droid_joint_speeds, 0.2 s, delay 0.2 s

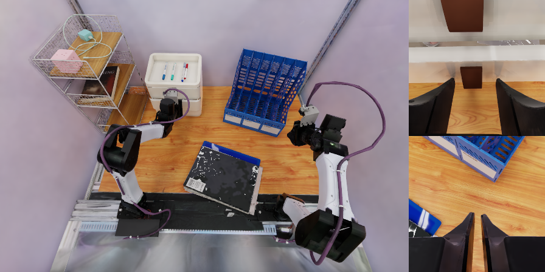R joints -21 59 51 -33 -29 -23, 294 -349 195, 79 21 -58, 25 -97 0, 9. L joints -17 107 59 28 -14 -5, 506 187 111, 94 -4 -35, -4 -100 -1, 47. Camera -114 11 860, 51 2 -86, 2 -100 -1

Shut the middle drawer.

[0.00, 0.00, 0.00, 0.00, 0.00, 0.00, 0.91, 0.00, 0.02, 0.02, -0.01, 0.00, 0.00, 0.49]
